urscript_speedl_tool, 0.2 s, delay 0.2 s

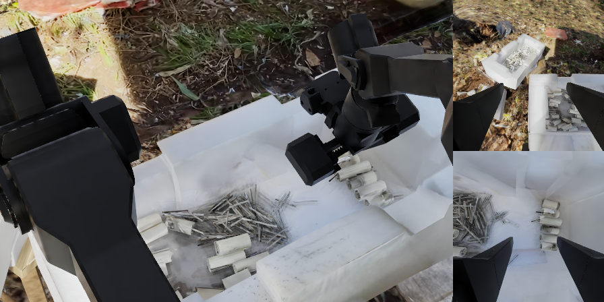R 168 736 674, -5 94 33, 85 -14 51, 60. L -195 487 439, -40 64 66, 85 -1 52, 86. Camera 850, 0 73 68, 100 0 0

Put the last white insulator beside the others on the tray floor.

halt
